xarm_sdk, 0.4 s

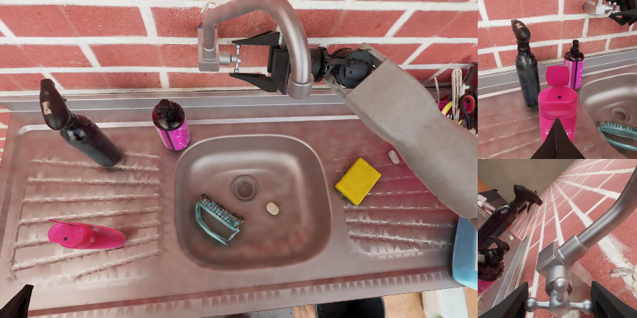R 661 14 272, 8 100 2, 69 -7 72, 52. L 315 330 247, 92 -34 -21, -34 -94 0, 0. Camera 349 82 662, 30 -13 -94, -10 -99 10
right.set_servo_cartesian([660.6, 14.5, 271.8, 88.2, -43.5, 176.6])
right.set_gripper_position(487)
left.set_servo_cartesian([314.8, 329.7, 247.3, 179.1, -77.6, -19.2])
left.set_gripper_position(0)

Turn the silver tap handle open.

right.set_servo_cartesian([664.0, 14.5, 267.2, 89.9, -20.0, 174.8])
right.set_gripper_position(98)
left.set_servo_cartesian([314.7, 329.7, 247.2, 179.0, -77.6, -19.1])
